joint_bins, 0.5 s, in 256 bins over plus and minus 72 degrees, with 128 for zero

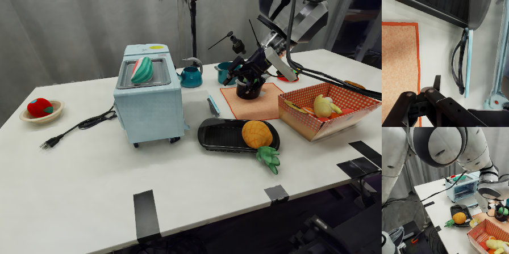R joints -23 38 16 -105 49 136 -35, 661 23 105, 19 64 -75, 17 73 66, 79. Camera 147 393 434, 73 -28 -63, -39 -92 -4

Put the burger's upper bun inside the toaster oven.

121 96 120 99 126 136 121 227
